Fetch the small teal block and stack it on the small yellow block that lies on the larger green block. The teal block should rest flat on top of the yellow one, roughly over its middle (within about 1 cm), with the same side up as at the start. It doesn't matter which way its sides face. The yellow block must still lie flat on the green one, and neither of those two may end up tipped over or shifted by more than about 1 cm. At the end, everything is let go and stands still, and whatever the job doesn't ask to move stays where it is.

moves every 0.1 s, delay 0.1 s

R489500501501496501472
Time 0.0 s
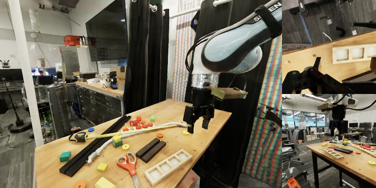C514 R555567351494599488414488450082e628460269

R478500501502492502472
R458500502503486503475
R442501503503481504484
R424501505503478504492
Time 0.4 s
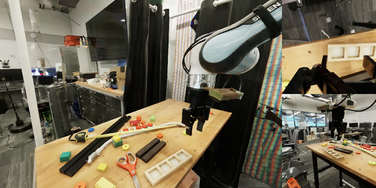C514 R548567351492599490420488442054e625459273

R414503507503477504500
R407505509503477504500
R404507510503476504500
R403509511503476504500
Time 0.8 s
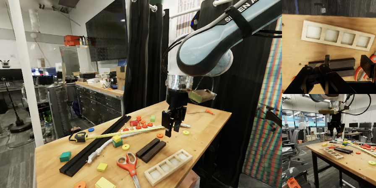C514 R527568350490599493433488427054e617458281

R403510512503476504500
R403510512503477504500
R402511511503477505500
R402511511502477505500
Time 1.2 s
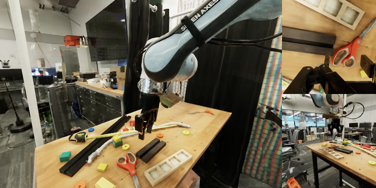C514 R498570351488599495455490411054e597460293

R401512510502476505500
R401513511503476505500
R400514511503476505500
R401516511504476505500
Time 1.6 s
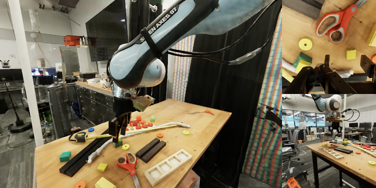C514 R471574352484599494476491403054e580467302

R401518512504476505500
R403520512505476504500
R403522513505476504500
R413522512504476503500
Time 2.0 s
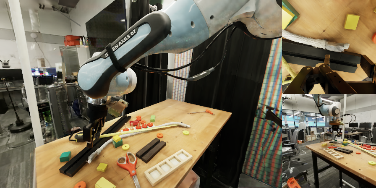C514 R445579352479598495499494400054e563479309

R422521511504476503500
R438518511504478503500
R451515511504481503500
R466509509503487502500
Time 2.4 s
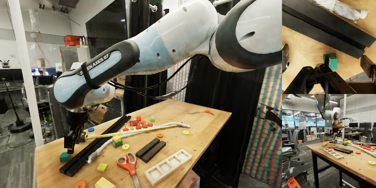C514 R426586353477597493520498402054e551494314

R476504507502492501500
R485499505501495500500
R491497504501496499500
R495496503501497499500
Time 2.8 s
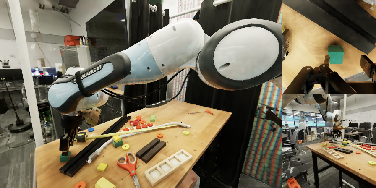C514 R421588354476597493525499403054e547501315

R497496502
R498497501
R499497501
R498498501
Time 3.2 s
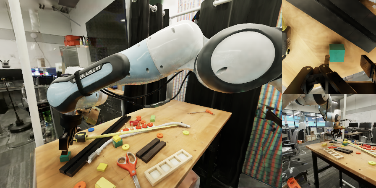C514 R421587355476597493526500403054e546502316

R499499501
hold
hold
hold
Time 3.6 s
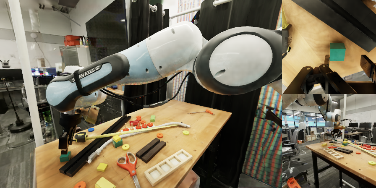C514 R420587355477597494527500404054e546503316

hold
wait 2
R494503500
R489506501
R485509502
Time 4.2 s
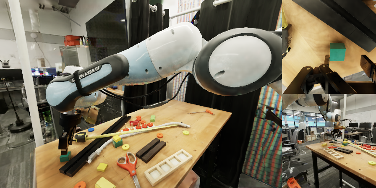C514 R420587355477597493527500404054e545505316

R483512503
R485514503
R488514503
R492517502
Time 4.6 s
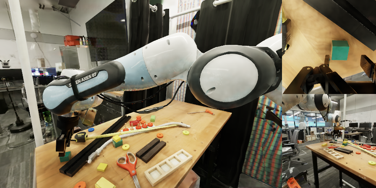C514 R416591355477597493528500404054e543511316

R494519502
R496518501
R496517502
R495510502
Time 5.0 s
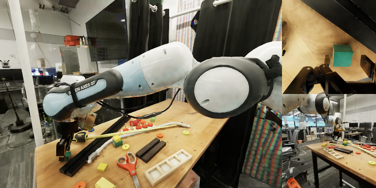C514 R416596355479597492528498404054e541514317

R494505502
R494501502501502502500
R494500502501502502500
R494500502501502502500
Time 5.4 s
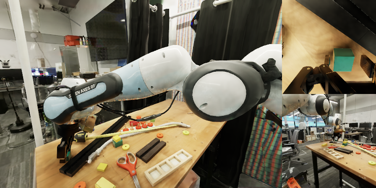C514 R416598355479597492528498404054e541515317

R495500502501502502500
R495501501501502502460
R497502501501502501460
R499502500501502500460
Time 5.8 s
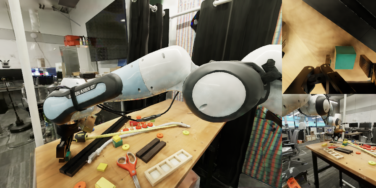C514 R415598355477597493527499404042e541516317

R500502500501501500460
R501501501501501500466
R502501501500500500468
R503492501500500499468
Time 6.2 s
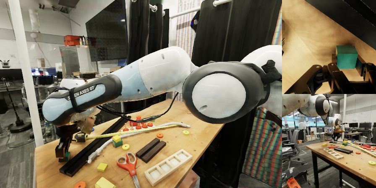C514 R414598355476597493526500404032e541516316

R504482501500500499468
R507465502
R511450503
R528441507
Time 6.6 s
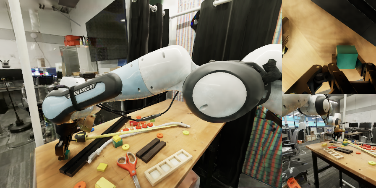C514 R414593356475597495526501403032e542513317

R544438512
R563450518498499497490
R578462520497498496490
R586477518497497497490
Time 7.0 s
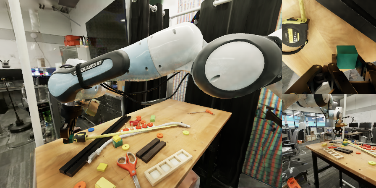C514 R423577365475597497523503403032e549501318

R588487515496497498490
R588495512497496499490
R586499510497496500490
R577501506497496500490
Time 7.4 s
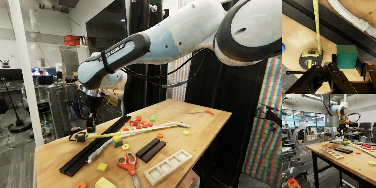C514 R445575376477597496523502403032e561487319

R569501502498496501490
R554501497498496501490
R542500494498496502490
R528498490498496502490
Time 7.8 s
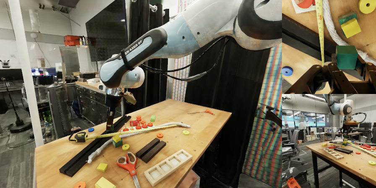C514 R461577381478598496523501403032e569479319

R519497489498496502490
R511495488499496502490
R507494488499496502490
R504494489499496503490
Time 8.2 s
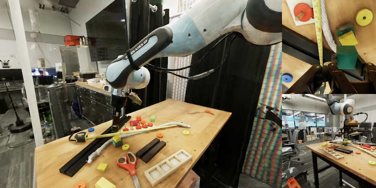C514 R465578381479598496523501403032e572477318

R504494489498497503490
R503494490498497502490
R503494490498497502490
R503494492499497502490
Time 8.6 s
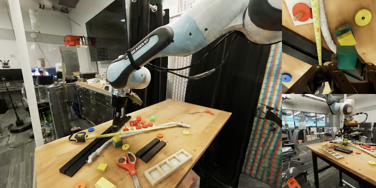C514 R465578380478597495524500403032e572476318

R503495494
R502497497
R501500499
hold
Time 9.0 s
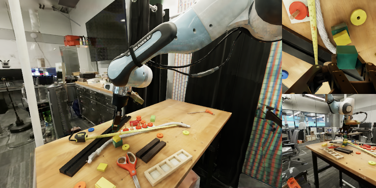C514 R466576379477597494526500404032e574475317

R499502501
R498501501
R498501501
R498501501
R498501501
R498501501
R498501501
R498501501
R498501501
R498501501
R498501501
R498501501
R498500501
R498500501
R498500501
hold
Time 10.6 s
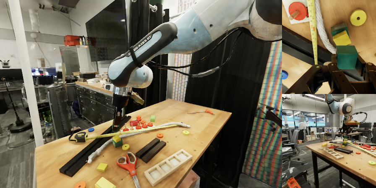C514 R466577379476597494526500404032e574475317

hold
hold
hold
hold
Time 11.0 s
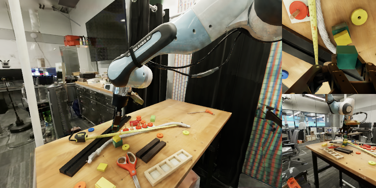C514 R466577379476597494526500404032e574475318

hold
R502507498
R503515497
R503522497
R503527497
R503524497
R503518497
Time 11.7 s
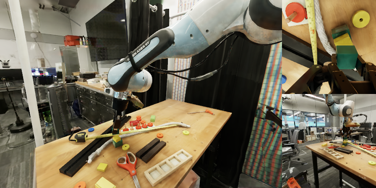C514 R466583379477597493526499403032e572477319

R504511497
R504506498
R504502498
R504501498
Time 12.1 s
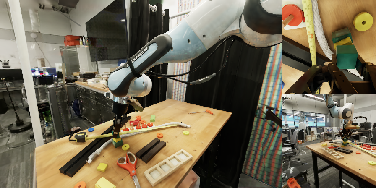C514 R466586379477597493525499403032e571478320

R504501497
R504501497
R504501497
R504501497
R504499498
